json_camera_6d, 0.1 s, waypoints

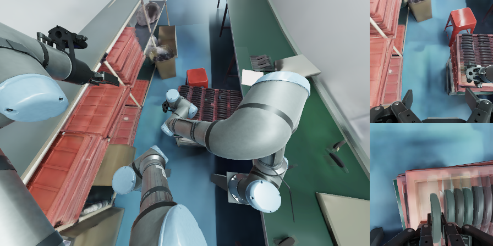R -49 -60 879, 7 30 95, 19 -94 28, 17. L -323 -167 450, 7 -8 99, 100 7 -7, 88. Camera 1009, -5 -40 -92
{"right": {"position": [-0.049, -0.060, 0.879], "rotation": [-0.980, -0.157, 0.119, 0.186, -0.941, 0.284], "gripper": 0.017}, "left": {"position": [-0.323, -0.167, 0.450], "rotation": [0.065, -0.994, -0.089, 0.995, 0.071, -0.067], "gripper": 0.088}}

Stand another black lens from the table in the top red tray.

{"right": {"position": [-0.046, -0.055, 0.902], "rotation": [-0.980, -0.156, 0.125, 0.186, -0.938, 0.292], "gripper": 0.000}, "left": {"position": [-0.323, -0.167, 0.450], "rotation": [0.065, -0.994, -0.089, 0.995, 0.071, -0.067], "gripper": 0.088}}
